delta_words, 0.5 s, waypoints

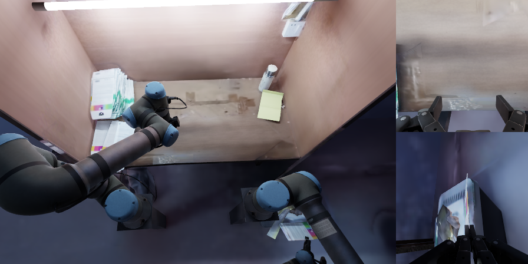R 680 1428 6, 46 58 67, 4 74 -67, 2. L -166 917 502, 1 100 0, 100 -1 6, 88. Camera 1068, 0 88 47, 100 0 0

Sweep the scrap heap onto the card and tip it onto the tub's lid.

R left 3 up 7 near 14 tipaway 1 close 2 L right 0 tipaway 0
